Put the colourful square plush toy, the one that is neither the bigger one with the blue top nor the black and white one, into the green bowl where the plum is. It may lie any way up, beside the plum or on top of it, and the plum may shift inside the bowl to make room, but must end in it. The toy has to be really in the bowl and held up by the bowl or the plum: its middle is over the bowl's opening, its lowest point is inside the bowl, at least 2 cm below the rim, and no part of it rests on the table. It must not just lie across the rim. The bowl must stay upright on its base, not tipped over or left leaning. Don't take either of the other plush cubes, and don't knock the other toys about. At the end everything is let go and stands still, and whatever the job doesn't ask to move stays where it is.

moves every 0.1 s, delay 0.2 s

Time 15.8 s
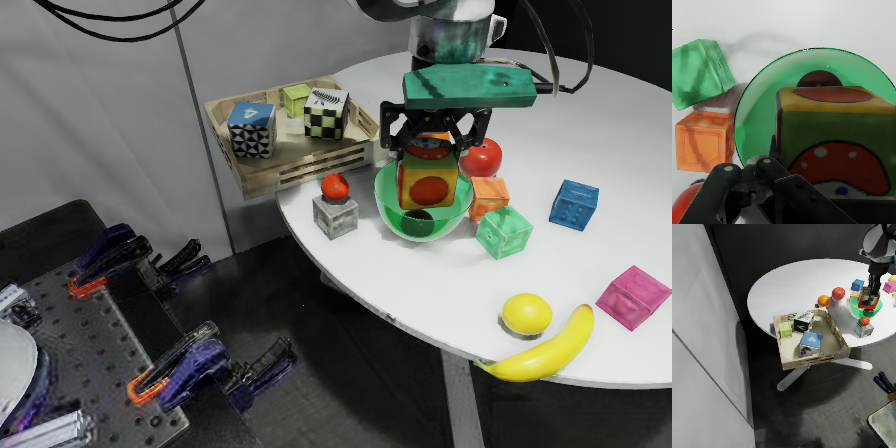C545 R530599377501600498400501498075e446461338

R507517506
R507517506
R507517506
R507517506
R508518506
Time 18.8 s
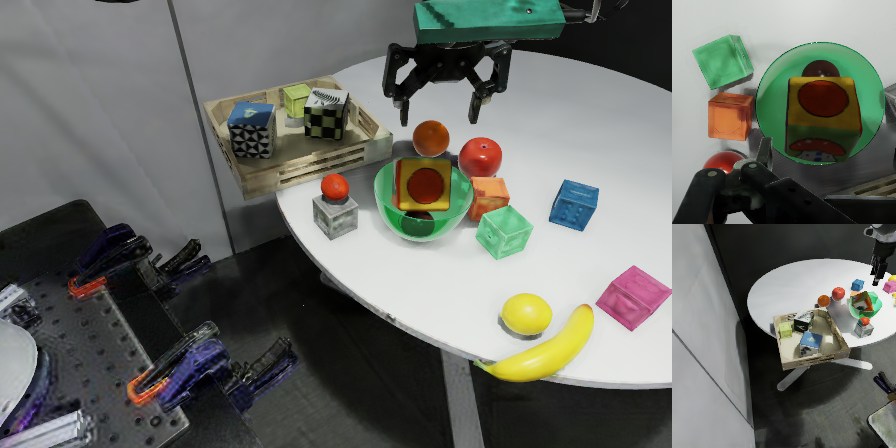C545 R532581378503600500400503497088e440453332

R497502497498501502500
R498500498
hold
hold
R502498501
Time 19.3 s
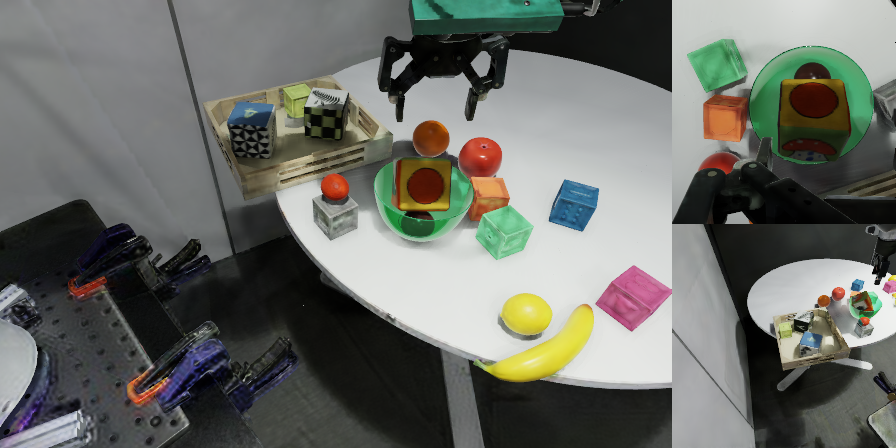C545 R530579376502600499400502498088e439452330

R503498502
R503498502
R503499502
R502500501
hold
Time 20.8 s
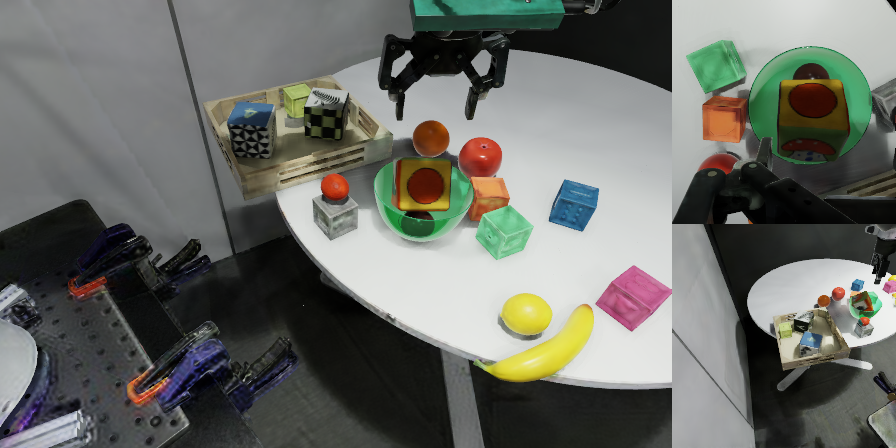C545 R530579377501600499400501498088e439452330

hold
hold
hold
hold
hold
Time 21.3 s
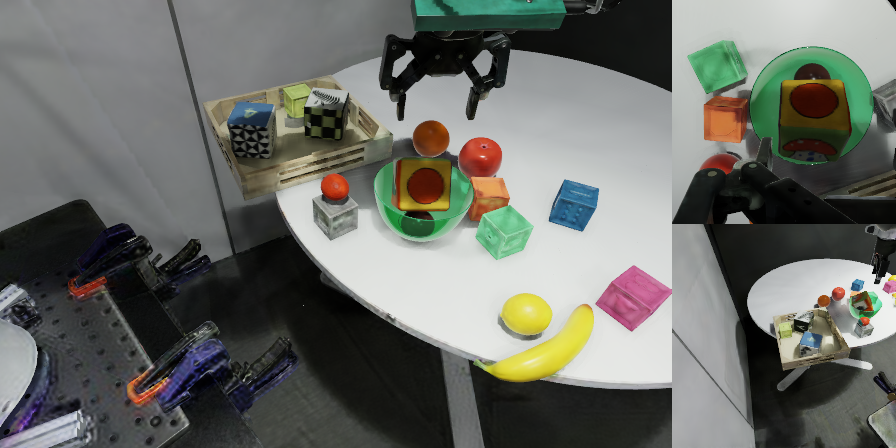C545 R530578377501600499400501498088e439452330

hold
hold
hold
hold
hold
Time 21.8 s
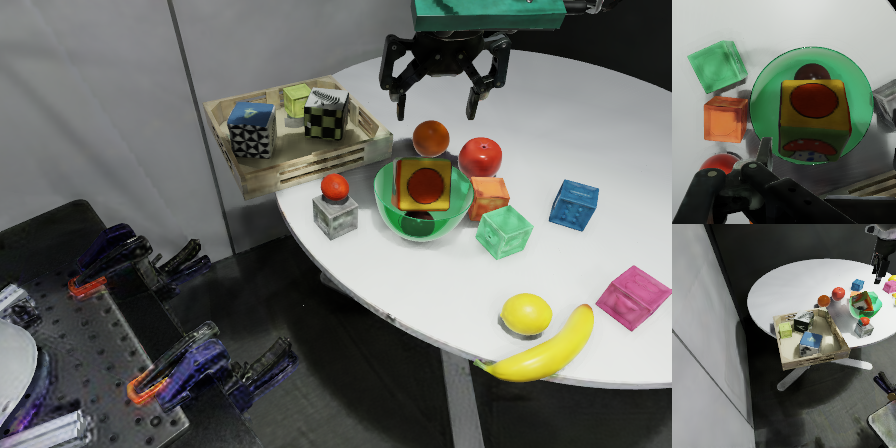C545 R530578377501600499400501498088e439452330

done
